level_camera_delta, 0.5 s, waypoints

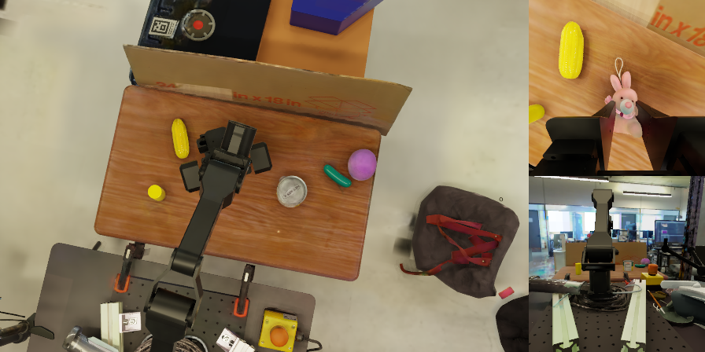R -82 1337 207, -8 95 29, 96 0 27, 22. Camera 1379, 0 99 13, 100 0 0

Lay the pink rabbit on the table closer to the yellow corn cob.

R503507522500513501495
